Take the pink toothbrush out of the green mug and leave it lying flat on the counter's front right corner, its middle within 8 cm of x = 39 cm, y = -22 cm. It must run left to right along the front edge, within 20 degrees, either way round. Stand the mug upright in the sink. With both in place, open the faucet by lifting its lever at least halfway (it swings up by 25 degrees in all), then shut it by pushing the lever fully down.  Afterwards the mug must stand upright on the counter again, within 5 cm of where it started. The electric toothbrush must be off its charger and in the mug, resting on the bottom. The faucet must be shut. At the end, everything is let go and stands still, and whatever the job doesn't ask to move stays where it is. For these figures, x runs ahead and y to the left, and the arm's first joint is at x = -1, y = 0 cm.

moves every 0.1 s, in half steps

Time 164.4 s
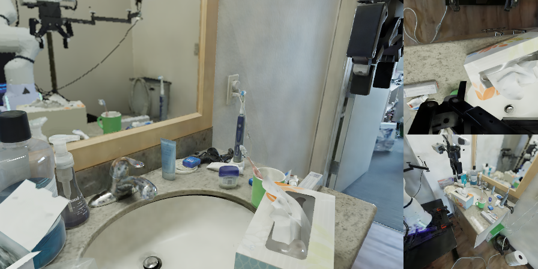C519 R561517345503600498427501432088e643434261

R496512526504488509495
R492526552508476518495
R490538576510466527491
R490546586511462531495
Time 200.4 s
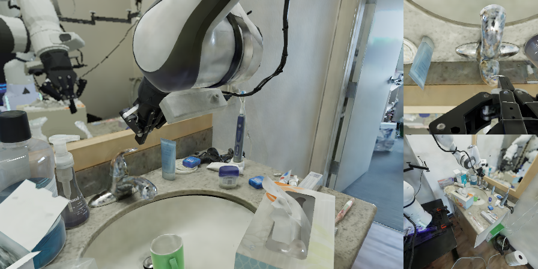C519 R470553387463587533433500426000e572448299

R471504526497506497500
R466508531499506498500
R464512530
R465514527
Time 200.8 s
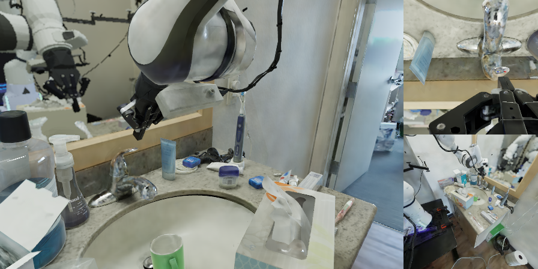C519 R468552390464587533433500426000e570449300

R466514523
R467516519
R469520517
R469522517
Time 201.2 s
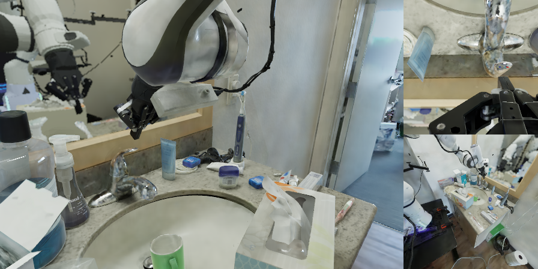C519 R466552392464587534433501426000e569451301

R474520514
R477516511
R480514507
R481512504
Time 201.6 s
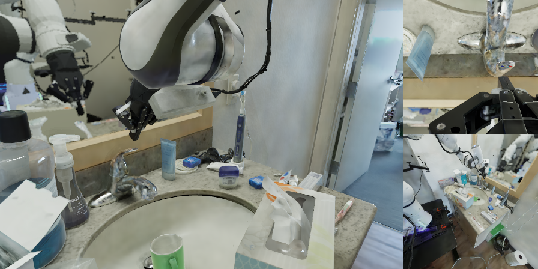C519 R465553393464587534432501426000e567452302

R481512504
R483510504
R487508503
R493504502
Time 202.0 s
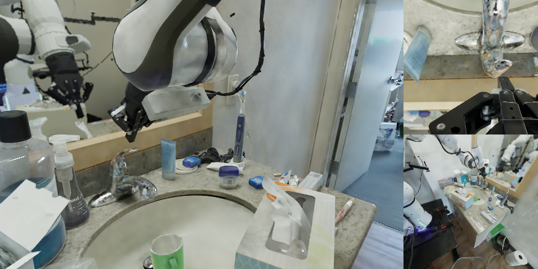C519 R463555394465588534431500427000e566454302

hold
hold
R504496501
R504496499
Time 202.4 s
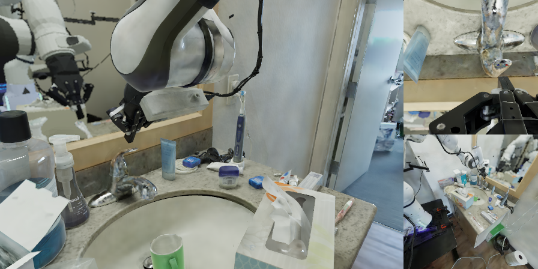C519 R462555394465587534431500428000e565455302

R504498499
R504498499
R504498499
R505498497
R503498497
R503498497
R503498497
R511516488
R519532482
R519532482
R518534478
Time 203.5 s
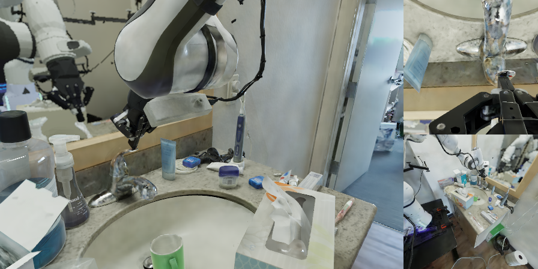C519 R465558393466588533430500428000e565455302

R516530477
R516530477
R518530478
R515526479
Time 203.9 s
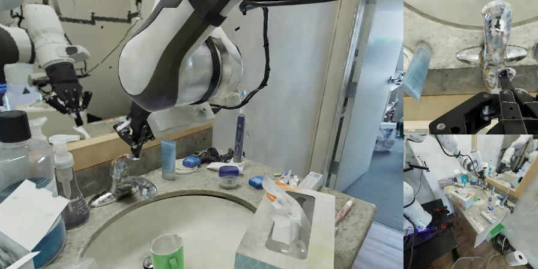C519 R466562391466588533430500429000e565455302

R515522481
R510516482
R510516484
R508518485
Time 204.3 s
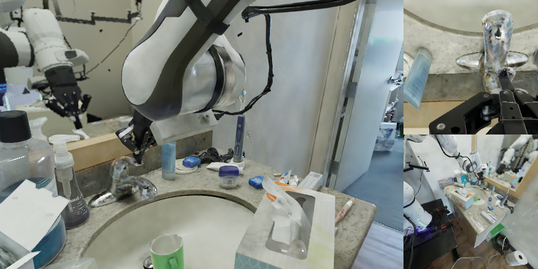C519 R468565390467588533430500429000e565455302

R508520485
R507516487
R504512491
R504514491
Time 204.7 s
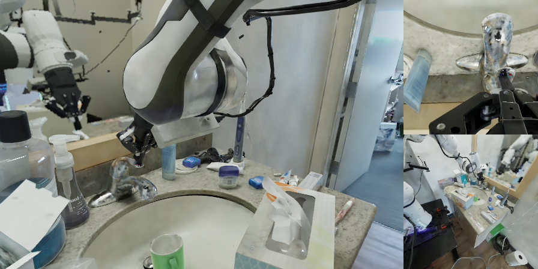C519 R468565390466588534430500429000e565455302

R504514491
R504514491
R504514491
R504514491
R504514491
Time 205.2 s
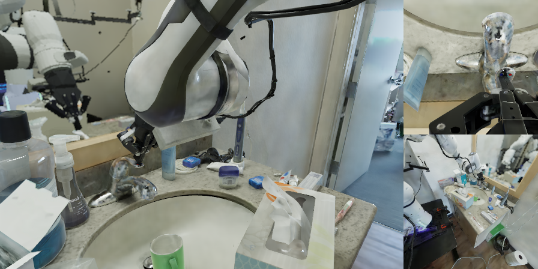C519 R468565390465587534431500428000e565454302

R504514491
R504514491
R504514491
R504514491
R504514491
R504514491
R522508466495500495500
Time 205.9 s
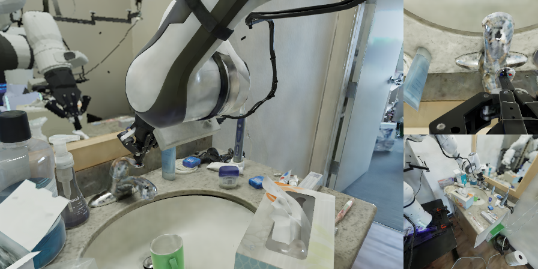C519 R468565390464587534431500428000e566454302

R541504442492500492500
R556500419491500487500
R500500500500500500500
R500500500
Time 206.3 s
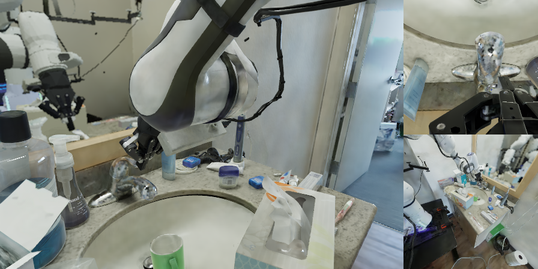C519 R471567384466588532432500427000e567452300

R489492522
R490488526
R488486524
R488486524
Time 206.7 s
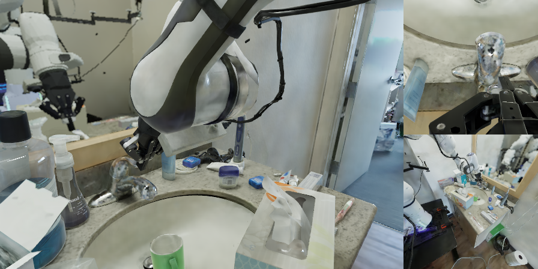C519 R471567384465588532431500427000e567452301

R489488520
R488492514
R490496508
R491498504
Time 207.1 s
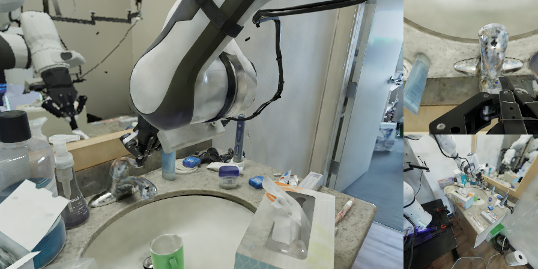C519 R470565386464587533431500427000e567452301

R495500503
hold
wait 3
R510480494
R515460487
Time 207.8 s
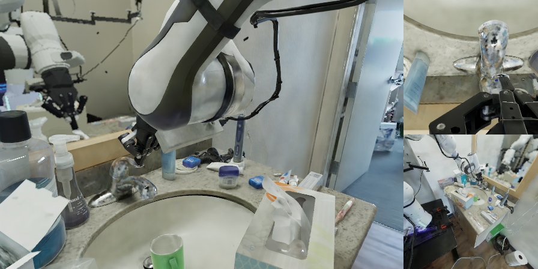C519 R469565387464587534431500427000e567453301

R531464458494502492500
R546474429487502487500
R563488402480502481500
R565516398476504478514
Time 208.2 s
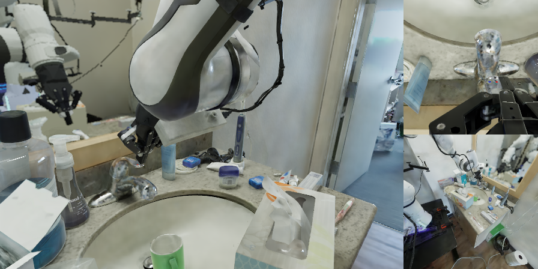C519 R471562383468589533431502428000e568450297

R564540404476504478500
R558558413477504476500
R548548437482504481492
R538558454483504484504
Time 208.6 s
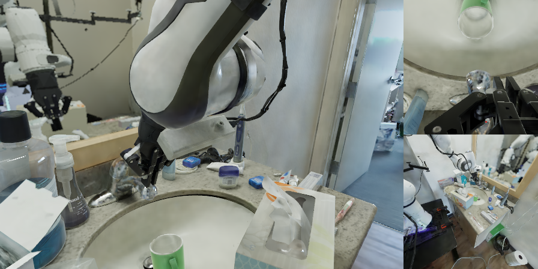C519 R478570371479595523429502429008e569449294

R529570464483504484507
R524584467484504482512
R515572473485502486500
R505566481486502488518
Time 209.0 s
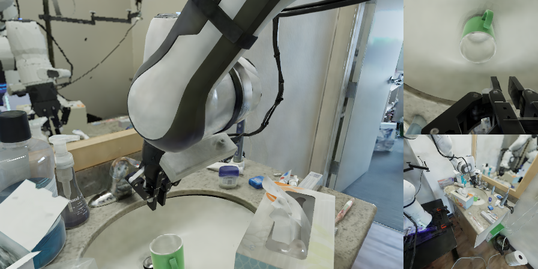C519 R482579368487597519429504430018e566451295

R499556485488504491518
R499548487487504493515
R497542487489504495506
R497536487489502495500
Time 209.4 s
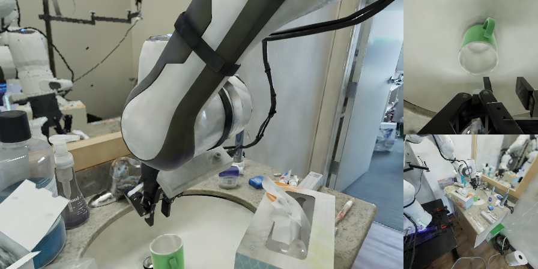C519 R483588367491598517429506430036e562456297

R497528487489502495500
R497524487488502497500
R497520487490502498500
R497520487490502498500
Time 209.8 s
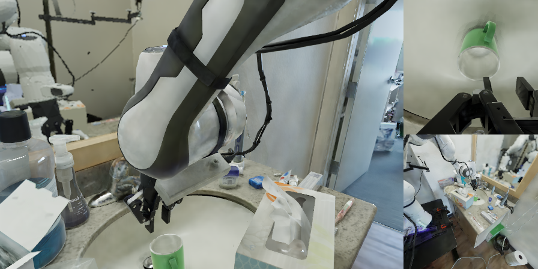C519 R483592367493599515428506430036e560459298

R497520485490502498500
R497514485490502498500
R497508485490502500500
R497504485492502500500
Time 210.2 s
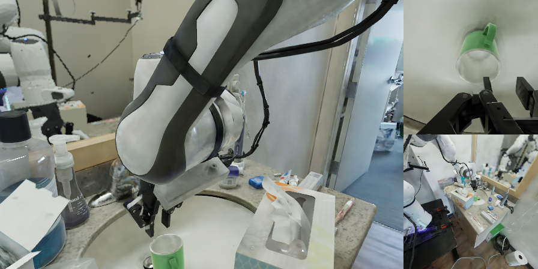C519 R483594367494599514428506431036e559460298

R497500485492502500500
R499500485492500500500
R499500485492500500500
R498498489494500501500
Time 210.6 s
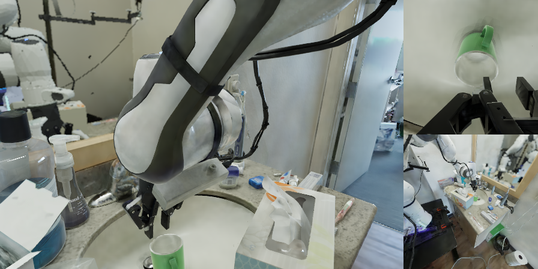C519 R482594366494599513428505431036e559460299

R500498492
R501496496
R501496496
R502496499
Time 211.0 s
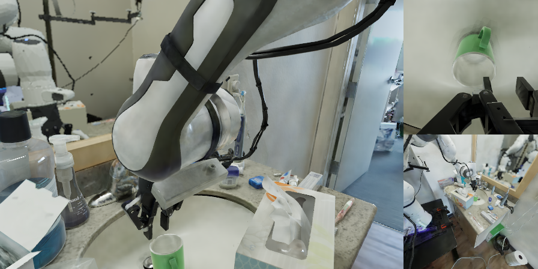C519 R482594365494599511428504431036e559460299

R502496499
R502496499
R502496499
R502496499
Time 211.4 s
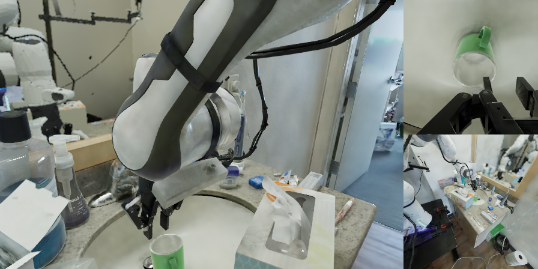C519 R482594366494599511428504431036e559460299

R502498499
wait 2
R502502499
R502500499
R499530504
R495558511
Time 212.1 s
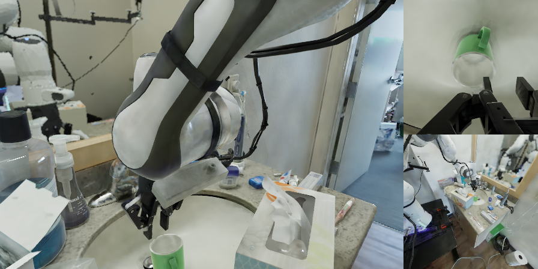C519 R482594365494599511428503431036e560460299

R495560513
R489578522
R479588528
R473590526
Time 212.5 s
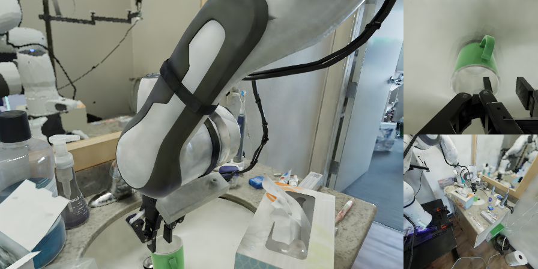C519 R484602365496600509428503431036e557464302

R473586526505500503500
R474570525505500503500
R474554525505500503500
R476538523505500503500
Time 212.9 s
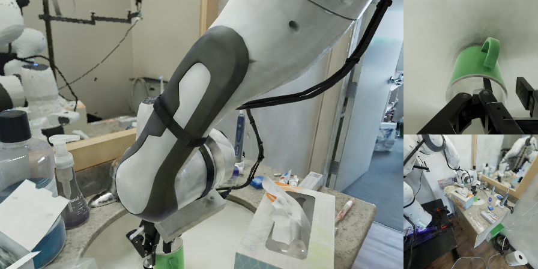C519 R483612366496600508428503431036e554471304

R477526519505500503500
R479520518505498503500
R480516516505498503500
R482516514505500503500
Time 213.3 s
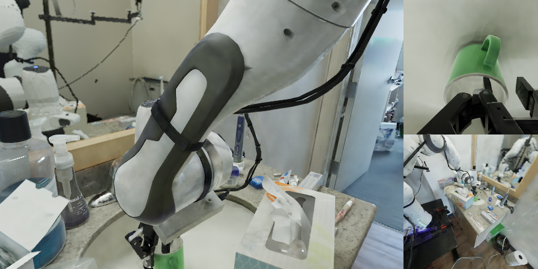C519 R483613367496600509428503431036e553472305

R482516514505500503500
R484516515505500503464
R487516513505500503464
R489512510503500503467
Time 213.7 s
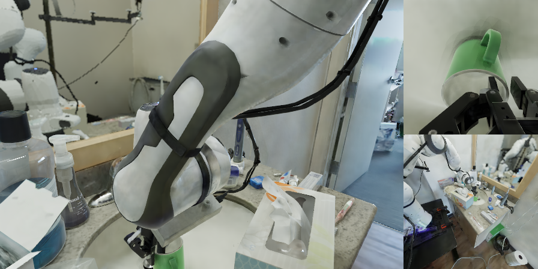C519 R481614368495599510428503431019e552474305

R495506505502500500476
R497500503500500500486
R500498500500500500493
R502496499500500500493
